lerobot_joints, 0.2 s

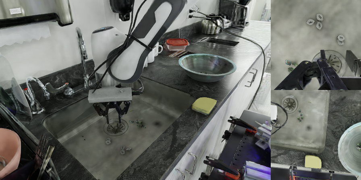R joints 10 32 11 -112 -5 143 73, 574 216 119, -2 3 -100, 79 62 0, 40. Camera 193 590 572, 50 -69 -52, -82 -57 -3
{"j1.pos": 9.5, "j2.pos": 32.2, "j3.pos": 10.8, "j4.pos": -112.1, "j5.pos": -4.9, "j6.pos": 143.2, "j7.pos": 73.0, "grip.pos": 46}

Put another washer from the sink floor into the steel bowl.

{"j1.pos": 14.9, "j2.pos": 40.5, "j3.pos": 7.5, "j4.pos": -104.8, "j5.pos": -7.8, "j6.pos": 144.8, "j7.pos": 79.9, "grip.pos": 47}
